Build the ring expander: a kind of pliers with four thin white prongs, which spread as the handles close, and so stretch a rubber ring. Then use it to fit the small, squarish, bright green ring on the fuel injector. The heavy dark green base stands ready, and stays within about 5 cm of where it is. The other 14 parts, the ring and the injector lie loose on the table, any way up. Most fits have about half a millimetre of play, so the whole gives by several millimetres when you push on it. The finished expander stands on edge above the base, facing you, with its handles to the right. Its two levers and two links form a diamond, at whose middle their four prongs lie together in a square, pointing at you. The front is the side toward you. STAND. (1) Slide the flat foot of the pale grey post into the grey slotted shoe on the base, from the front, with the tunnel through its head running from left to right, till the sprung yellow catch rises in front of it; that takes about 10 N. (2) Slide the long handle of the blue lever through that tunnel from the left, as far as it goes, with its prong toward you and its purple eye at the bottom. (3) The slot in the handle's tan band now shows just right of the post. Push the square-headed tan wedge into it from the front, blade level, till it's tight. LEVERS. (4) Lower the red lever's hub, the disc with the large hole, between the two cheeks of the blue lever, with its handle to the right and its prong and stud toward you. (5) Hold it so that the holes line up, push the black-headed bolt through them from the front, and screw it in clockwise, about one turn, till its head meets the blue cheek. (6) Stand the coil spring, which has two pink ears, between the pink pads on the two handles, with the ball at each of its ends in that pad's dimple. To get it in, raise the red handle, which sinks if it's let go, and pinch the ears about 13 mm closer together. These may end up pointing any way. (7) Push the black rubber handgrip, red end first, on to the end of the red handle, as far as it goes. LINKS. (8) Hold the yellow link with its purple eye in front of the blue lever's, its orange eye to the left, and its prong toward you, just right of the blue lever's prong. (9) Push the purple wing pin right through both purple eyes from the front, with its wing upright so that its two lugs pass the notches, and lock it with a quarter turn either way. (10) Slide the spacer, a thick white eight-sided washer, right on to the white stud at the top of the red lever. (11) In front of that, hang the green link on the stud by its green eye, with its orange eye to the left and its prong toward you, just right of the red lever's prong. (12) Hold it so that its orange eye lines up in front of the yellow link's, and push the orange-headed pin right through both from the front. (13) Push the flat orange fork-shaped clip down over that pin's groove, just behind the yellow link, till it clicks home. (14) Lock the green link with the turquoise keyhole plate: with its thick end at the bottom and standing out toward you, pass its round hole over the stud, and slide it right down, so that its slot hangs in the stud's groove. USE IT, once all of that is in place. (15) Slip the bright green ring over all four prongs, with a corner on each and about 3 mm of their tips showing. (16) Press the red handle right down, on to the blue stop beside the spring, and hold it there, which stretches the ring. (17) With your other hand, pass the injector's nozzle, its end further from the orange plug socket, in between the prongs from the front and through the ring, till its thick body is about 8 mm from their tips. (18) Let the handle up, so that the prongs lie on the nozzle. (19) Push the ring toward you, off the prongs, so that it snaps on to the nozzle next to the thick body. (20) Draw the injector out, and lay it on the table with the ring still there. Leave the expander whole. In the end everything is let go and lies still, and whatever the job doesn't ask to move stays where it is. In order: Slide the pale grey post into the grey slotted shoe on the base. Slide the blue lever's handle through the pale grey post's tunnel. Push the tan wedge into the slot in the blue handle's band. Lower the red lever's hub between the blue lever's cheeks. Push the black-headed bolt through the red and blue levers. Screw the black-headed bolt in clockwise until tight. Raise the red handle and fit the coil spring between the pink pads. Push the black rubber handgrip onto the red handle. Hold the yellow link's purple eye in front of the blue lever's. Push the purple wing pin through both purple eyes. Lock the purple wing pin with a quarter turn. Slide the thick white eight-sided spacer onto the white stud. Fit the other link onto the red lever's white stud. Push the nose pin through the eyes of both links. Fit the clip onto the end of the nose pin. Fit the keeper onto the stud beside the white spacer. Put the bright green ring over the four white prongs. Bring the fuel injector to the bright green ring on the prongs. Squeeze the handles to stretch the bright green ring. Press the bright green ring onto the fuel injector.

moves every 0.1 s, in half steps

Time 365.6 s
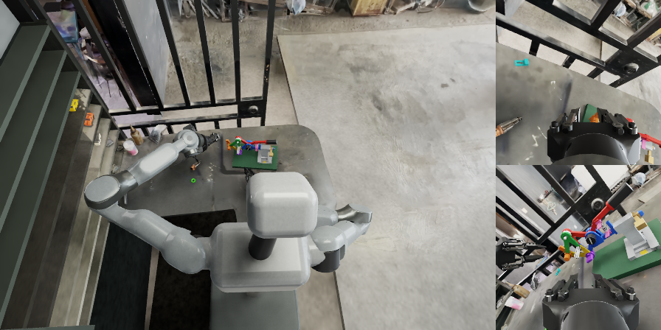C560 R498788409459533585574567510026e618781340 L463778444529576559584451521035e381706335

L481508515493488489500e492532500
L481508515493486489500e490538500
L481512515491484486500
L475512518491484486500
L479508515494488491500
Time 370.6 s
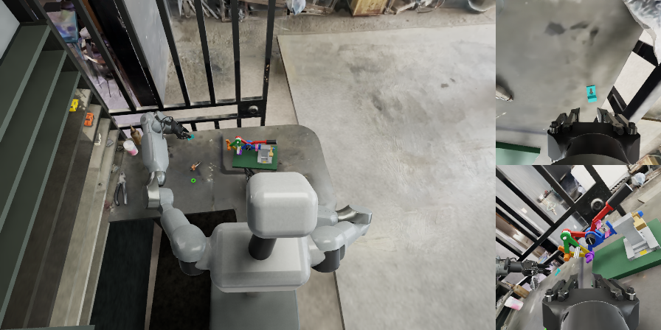C560 R498788409459533585574566510026e617781339 L420808473538586534456484588035e408764358

L497502507495492495500
L493502506495494497500
L495500505497494497500
L495502503497494497500
L493504506495494497500
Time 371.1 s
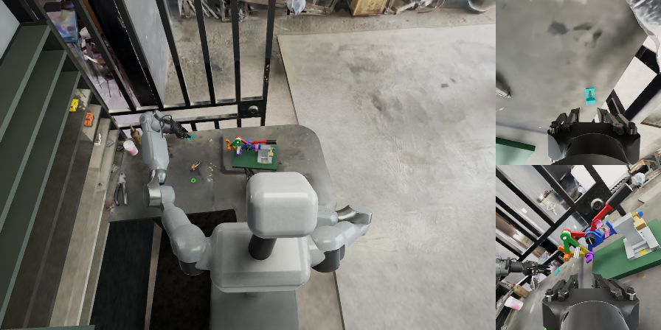C560 R498788409459533585574566510026e617781339 L418809474539586533450489586035e409763360

L497502505
L497500505498496499500
L495504505497496497500
L495502505497494497500
L495502505497494497500
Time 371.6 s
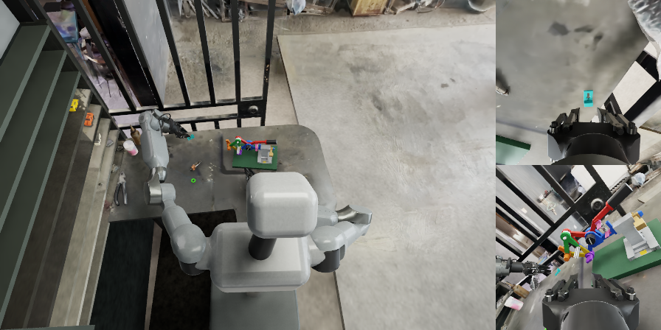C560 R498788409459533585574566510026e617781339 L417810475539586532447492584035e410761362

L495502505497494497500
L495502505497496497500
L497500505
Re500506492
Re500506492
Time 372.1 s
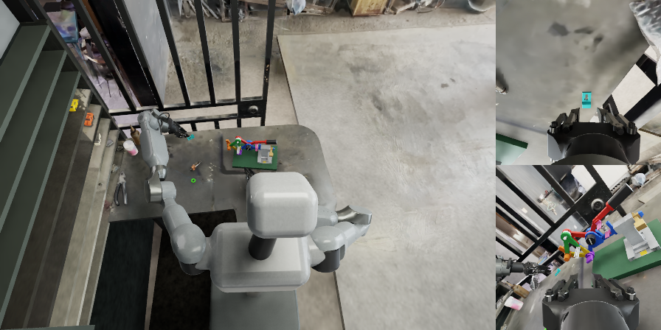C560 R498788409459533585574566510026e617782339 L416810476540586532444495583035e411759364

hold
hold
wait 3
L507510503
L512520506
L515528505
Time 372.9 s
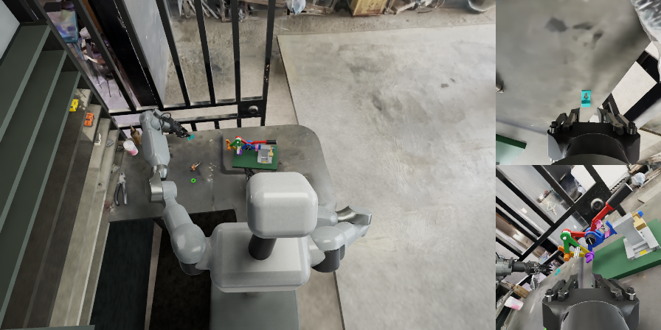C560 R498788409459533585574566510026e617782338 L418812477540586533444494583035e412759364

L509524502498498500500
L509524502
L509524504
L511526504
L509522502
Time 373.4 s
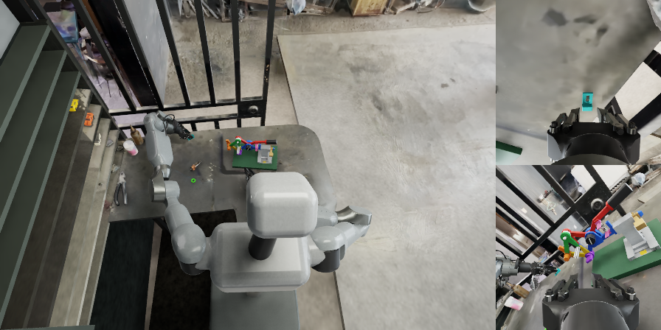C560 R498788409459533585574566510026e617782338 L420817479539586533444494582035e414760365

L507520503
L507518503
L504512501
L502504500
hold
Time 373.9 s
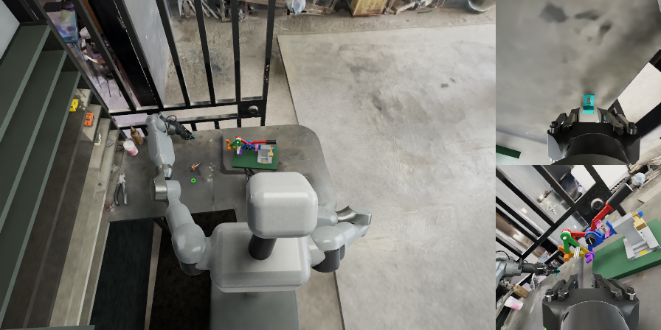C560 R498788409459533585574566510026e617782338 L421820479539586532444495582035e416760366

L500500500498500500465
L500500500498500500465
L500500500500500500477
L500502498500500500481
L500502498500500500481
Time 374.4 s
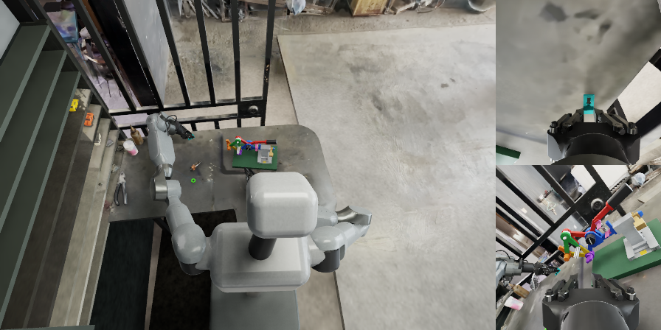C560 R498788409459533585574566510026e617782338 L422820479539586532444495583020e416760366

L498500499500500500481
L498476499
L500452498
L499454504
L499470506
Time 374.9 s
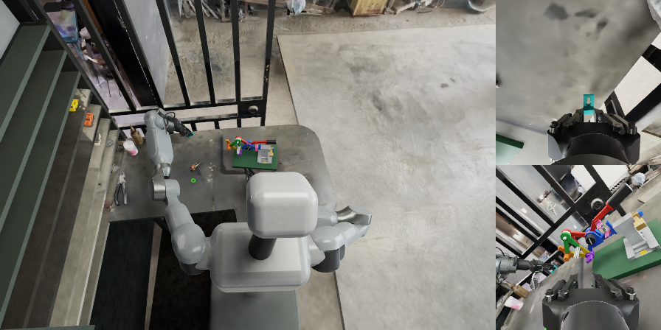C560 R498788409459533585574566510026e617782338 L421813479539586532444495582020e415759366

L500490500
hold
hold
hold
hold
L498500500500502502490e500500500
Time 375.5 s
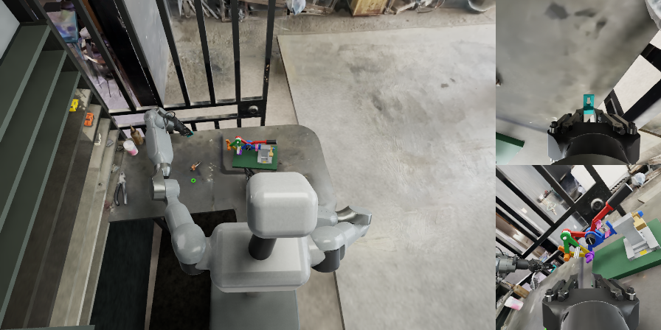C560 R498788409459533585574566510026e617782338 L421812479539586532444495583020e415759366

L496498501503504505490e497506497
L497494503509508510490e493514489
L495492503514514517490e490522484
L495490503517520521490e489526480
L500482502520524524490e486530477
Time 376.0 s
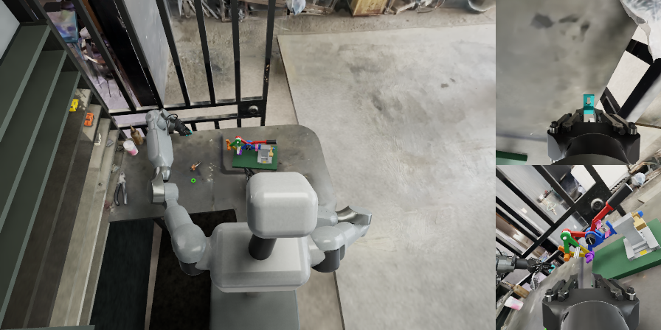C560 R498788409459533585574566510026e617782338 L420811479531588537456479587020e413763362

L504476499525526527490e483534469
L509474496526530531490e481538463
L519470492527534535490e483536463
L530462487529536536490e480538459
L540460478531540536490e479538454
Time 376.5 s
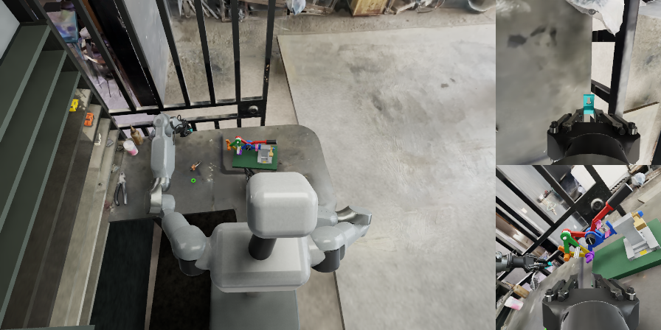C560 R498788409459533585574566510026e617782338 L423803477518585550493451587020e408772353

L552460469529542536490e479536454
L561458461529542536490e481532453
L572456455529542534490e480530451
L577458445526542533490e480526451
L582458440526544533490e481524453
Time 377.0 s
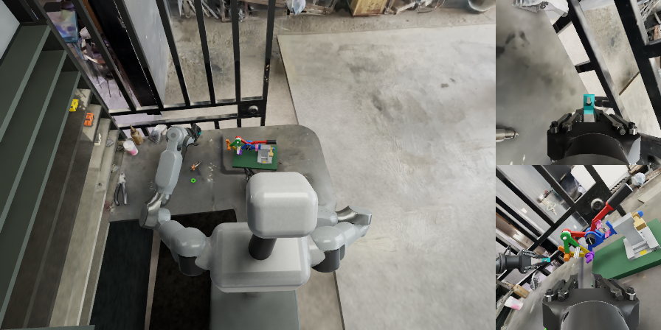C560 R498788409459533585574566510026e617782338 L439793465513576564541437566020e403779341

L583462433525542529490e483520453
L584466429522540526490e483518455
L578470428520536524490e484514459
L570472432520532522490e487512464
L563478436517528519490e488510468
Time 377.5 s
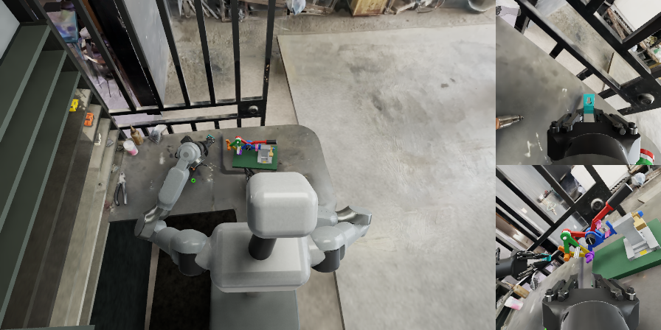C560 R498788409459533585574566510026e617782338 L458786448519567572572440536020e399783331

L553482446511522514490e492506475
L538486460509516510490e494504483
L523492476505510505490e495502489
L510498489e499502494
hold
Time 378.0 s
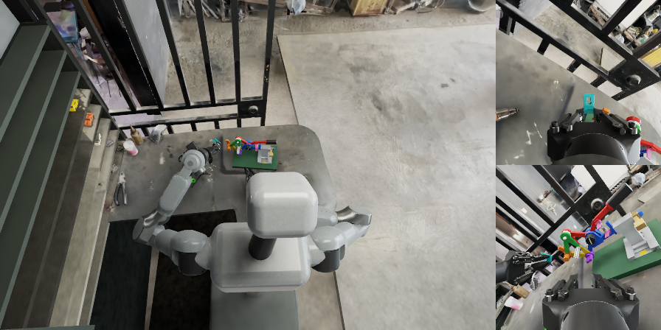C560 R498788409459533585574566510026e617782338 L464784441522564573578443526020e397783328

hold
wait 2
L511498493506506507490
L522496487510510516490
L523500484508510515490e469466501
L523498486508510515490e464458504
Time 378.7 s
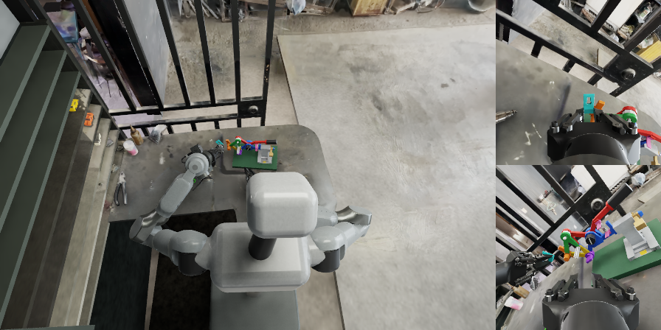C560 R498788409459533585574566510026e617782338 L468784439521562576584449518020e395781327

L518492490510510518490
L530492487510512516490
L522494489507508513490
L524494490508508515490e483470514
L526494490510510516490e482464519
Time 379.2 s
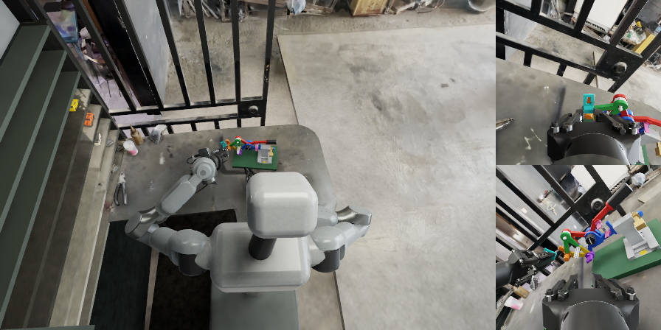C560 R498788409459533585574566510026e617782338 L473783436519559579592461508020e392776330

L526492490510510518490
L524496490508508515490
L525494492507508513490e496480517
L521496495507508513490e492472518
L518496498507506513490
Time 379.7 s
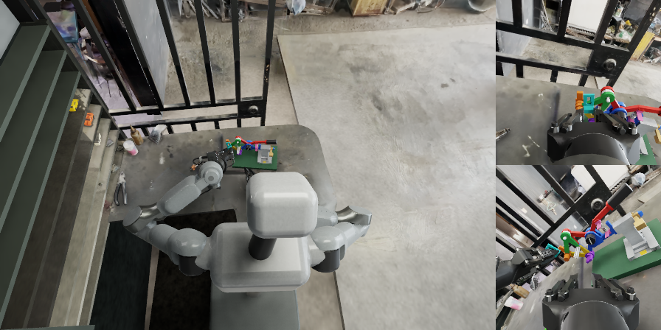C560 R498788409459533585574566510026e617782338 L479782434517555582596473499020e391771334

L518498496507506511490
L518496496505506511490
L516496496504504509490e494476518
L515496501506504507490e492470518
L509500502504504509490
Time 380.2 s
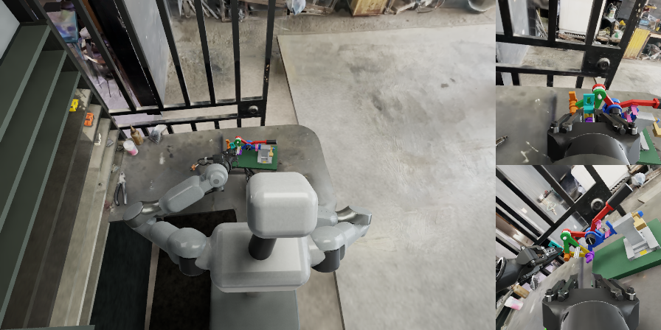C560 R498788409459533585574566510026e617782338 L483781434516553583598481493020e391768337

L509502502504504507490
L511500502504504507490
L511500502501502506490e498480517
L509498504503502505490e496474519
L505498505504502507490
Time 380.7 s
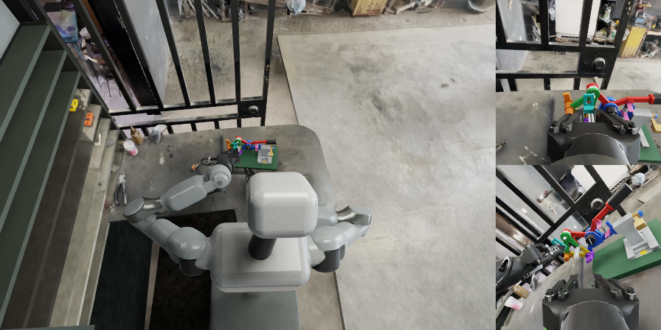C560 R498788409459533585574566510026e617782338 L485781434516552584599487490020e391765341

L505502503504502507490
L507500504504502507490
L507502503501502506490e499482515
L505500505503502505490e497476515
L504500507503502505490
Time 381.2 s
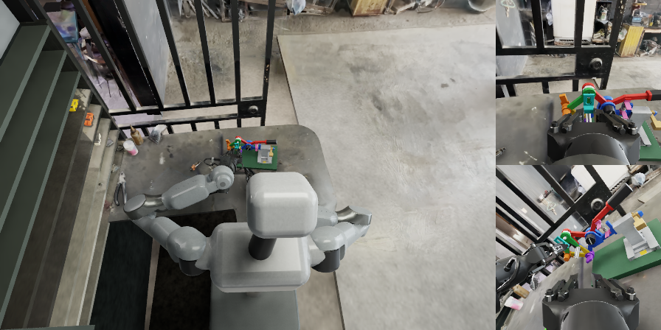C560 R498788409459533585574566510026e617782338 L487782434515550585599492487020e392762343

L506504507501502506490
L506500507503502505490
L501500504
Le497486507
Le497486507
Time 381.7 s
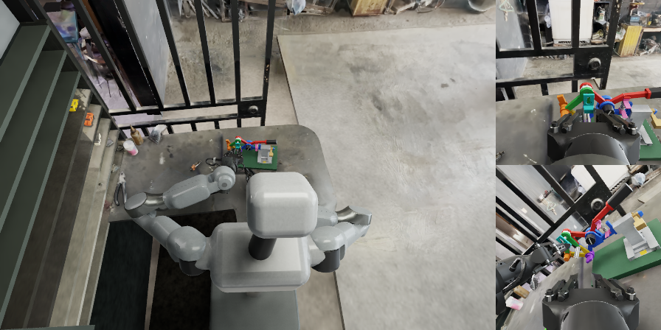C560 R498788409459533585574566510026e617782338 L488782434515549586599495486020e392761344

L497498503
hold
hold
hold
hold
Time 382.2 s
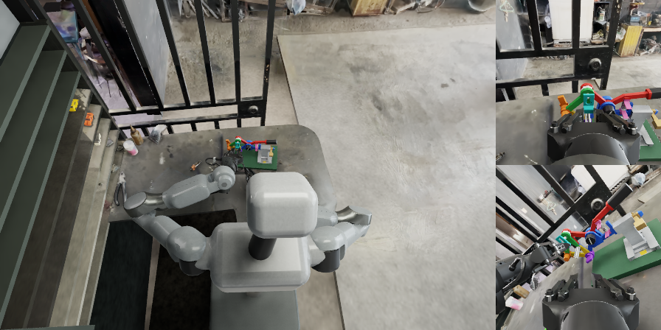C560 R498788409459533585574566510026e617782338 L488782435514549586599495486020e392761345

hold
hold
L500500502496500501490
L499502502
L500496508
L502498508e498480511
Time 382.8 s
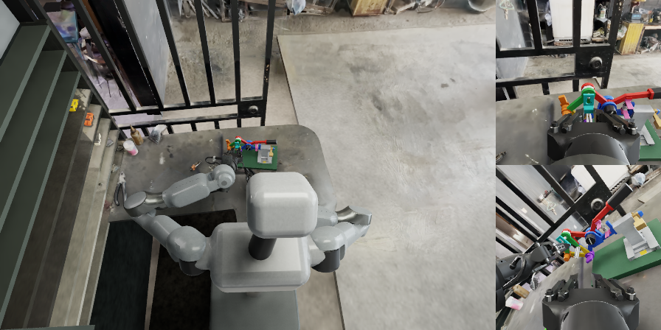C560 R498788409459533585574566510026e617782338 L488782436514551585599495487020e392760345

L502498510e499476513
L500500510
L500504508
L502502508
L504502507
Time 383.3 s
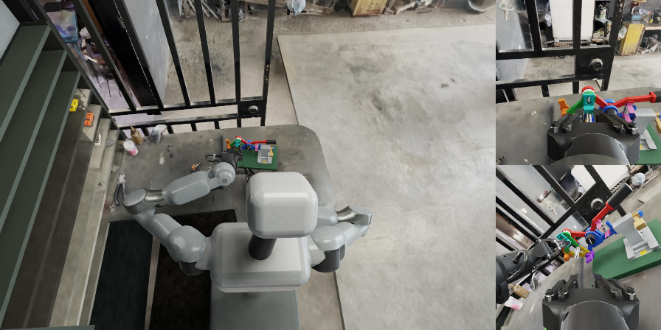C560 R498788409459533585574566510026e617782338 L488782438514551585599495487020e392757347

L504502507e500484510
L502500510e500480510
L500500508
L499500506
L499498504
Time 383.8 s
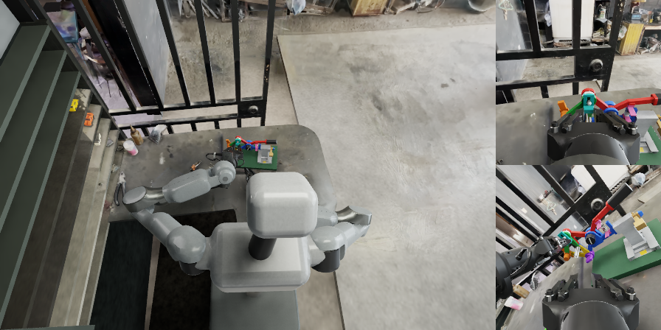C560 R498788409459533585574566510026e617782338 L488782440514551585599495486020e392755348

hold
hold
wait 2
L502502500
L502506500
L502510500
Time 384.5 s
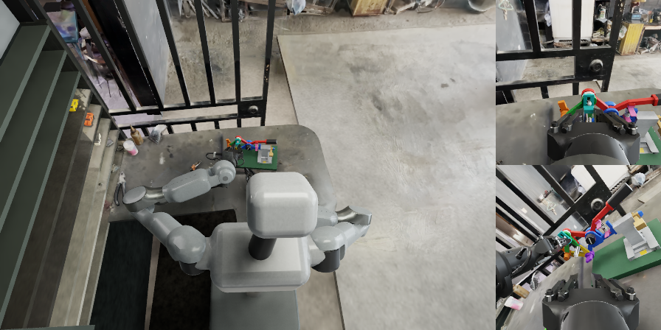C560 R498788409459533585574566510026e617782338 L488782440514551585599495486020e392755348

L500512498
L501516498
L500516498
L500514498
L500512498e499492502
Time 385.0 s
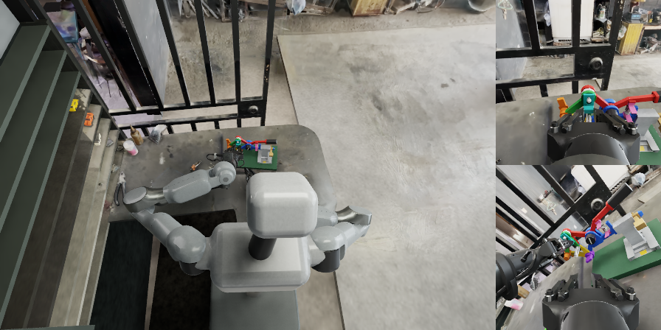C560 R498788409459533585574566510026e617782338 L488784440514551585599495486020e392755348

L500512498e499492502
L498506499
L498504499
L498504499
L498504499
L498504499
L498504499
L500504498
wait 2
L500502498498500500514
L500502498498500500510
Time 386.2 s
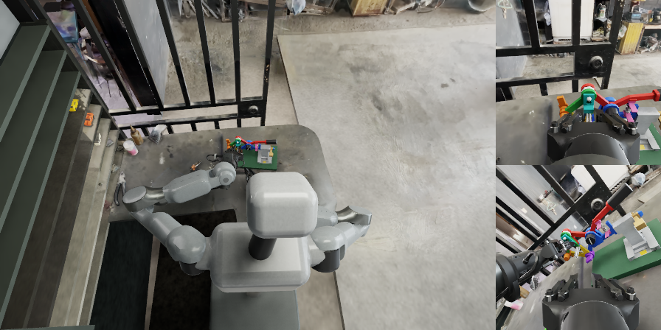C560 R498788409459533585574566510026e617782338 L488786440514551585599495486024e392754348

L500502500498500500507
L500496502
L500496502
L500496502
L499486486
L495478468
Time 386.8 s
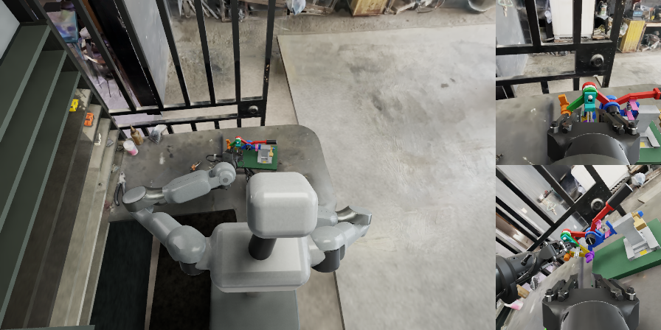C560 R498788409459533585574566510026e617782338 L487785438514552584599495487028e391754348

L496466456
L495462452
L500454465
L501450477
L502460489
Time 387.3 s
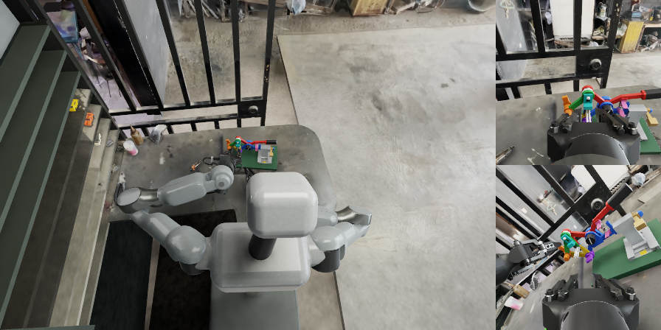C560 R498788409459533585574566510026e617782338 L486775430514552584599495487028e389750346

L501472494
L499488496e497482503
L500494500e497484503
hold
hold
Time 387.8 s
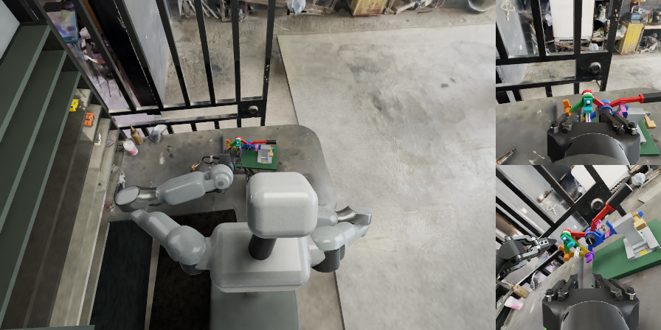C560 R498788409459533585574566510026e617782338 L486773429514552584599496487028e388748346

L498504499e497502495
L488512503499500496500e490506482
L473524506498500492500e477512462
L455536510496498493500e468516442
L437548511494498493500e462514427
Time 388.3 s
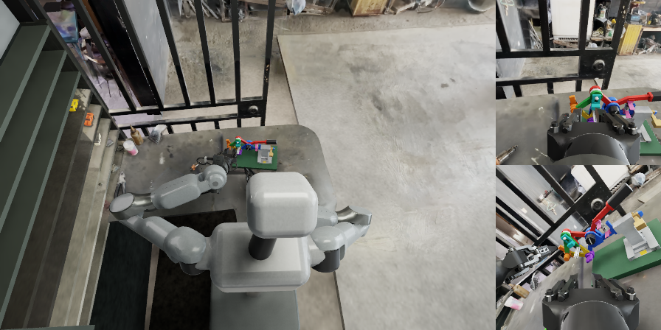C560 R498788409459533585574566510026e617782338 L480778431517552584599490486028e383749337

L423556506494500493500e456506410
L407562499495500495500e454496398
L401568490494502499500e457484393
L394570478493504504500e463468394
L391570466492506508500e467452395
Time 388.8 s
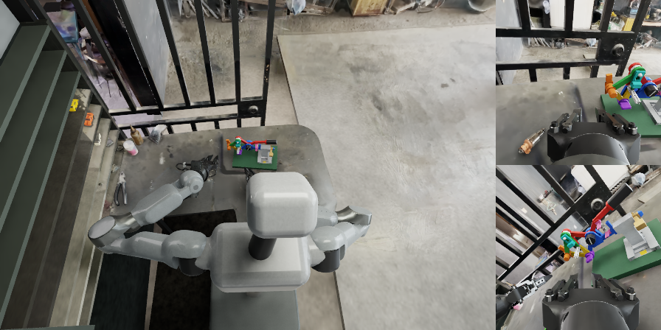C560 R498788409459533585574566510026e617782338 L457793428521555581598488482028e372745311

L393568453488510511500e475438403
L400564441487514513500e481426412
L406556434485516516500e489416427
L420550428483516516500e497416443
L429542432483516516500e502420456
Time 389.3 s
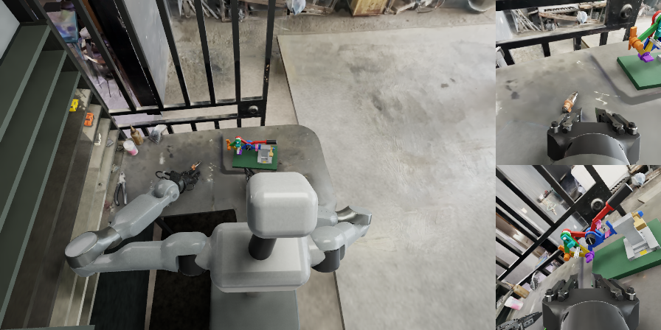C560 R498788409459533585574566510026e617782338 L435807412525567570595497469028e368726292

L442536436483516514500e506424472
L454528443482516512500e507434484
L467520456488512509500e506452490
L480512476493506506500e505472497
L493506489e502490500
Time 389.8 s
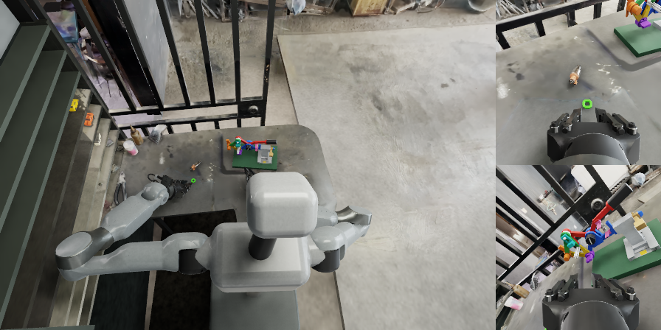C560 R498788409459533585574566510026e617782338 L426812401526576559591501459028e370713288

hold
hold
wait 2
L501510506500500500509
L505518513500500500509
L508524517500500500507
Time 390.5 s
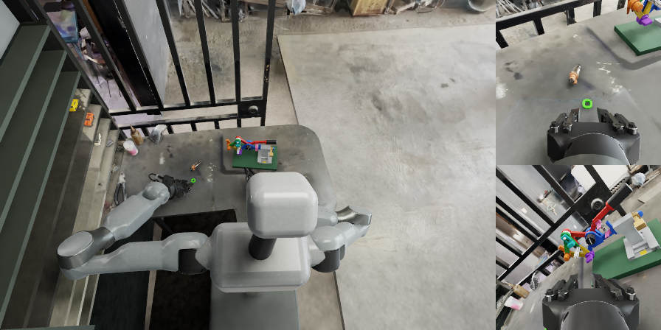C560 R498788409459533585574566510026e617782338 L427815402526577559591501459036e369717289

L506518515
L506518515
L506520517
L508522517
L505514511
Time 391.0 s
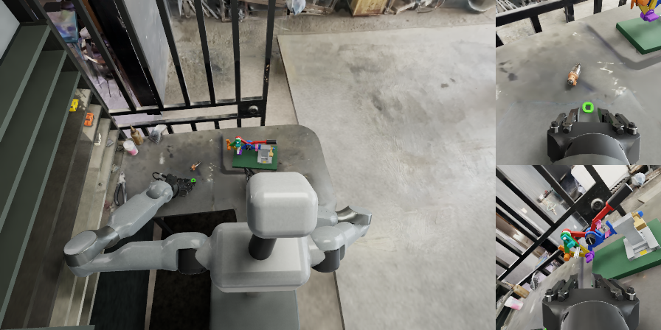C560 R498788409459533585574566510026e617782338 L428819406526577559591501459037e368725292

L502510510
L503512512
L504510507
L500502502
L500500500500500500476
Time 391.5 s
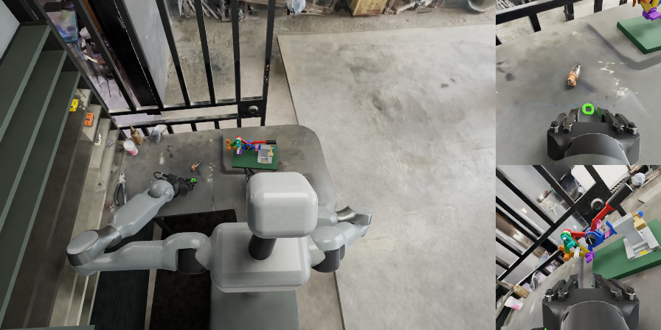C560 R498788409459533585574566510026e617782338 L429821407526577559591501459034e368729293

L500500500500500500476
L500500500500500500483
L500500500500500500492
L500500500500500500492
L500500500500500500492
L500470500
L500440500
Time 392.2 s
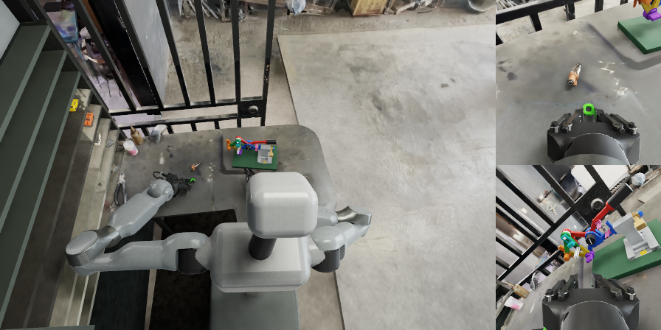C560 R498788409459533585574566510026e617782338 L428818407525577558591501459022e368727293

L503420505
L505422503
L505454503
L505484503
L505500497
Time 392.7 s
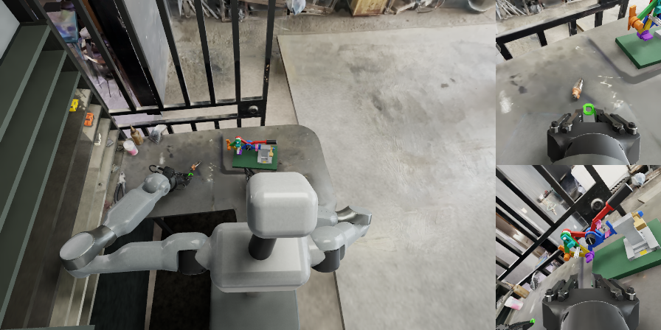C560 R498788409459533585574566510026e617782338 L428806408525577559591501459022e369721290

L505500497
L505500497
hold
hold
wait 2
L499500502502500501490e500500500
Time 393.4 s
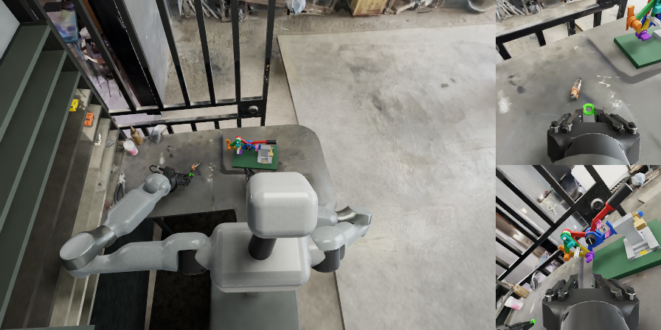C560 R498788409459533585574566510026e617782338 L429806408526576559591501459022e369721290

L496502509505502503490e500504500
L489506515508502508490e499510502
L485506524513504511490e499516502
L485508530518506514490e499520504
L486506538523506517490e500522508
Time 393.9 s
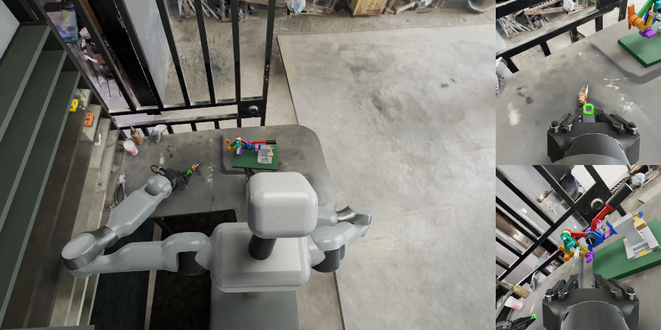C560 R498788409459533585574566510026e617782338 L426807413521571567588516456022e368724291

L493506541525510519490e498526511
L502502543525514519490e499528515
L508496543527514520490e500528516
L519490545532518521490e501526520
L536488541534522523490e502526524
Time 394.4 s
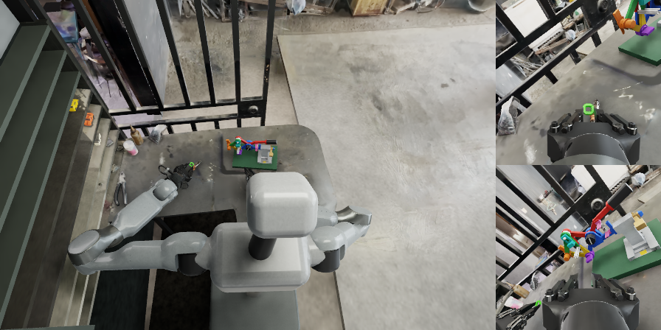C560 R498788409459533585574566510026e617782338 L428805425519555581575545452022e368731295

L548484538534524523490e502524528
L563480531534528521490e501520533
L571476524533530519490e503516532
L579478514531532519490e504514534
L586478507531534519490e504510534
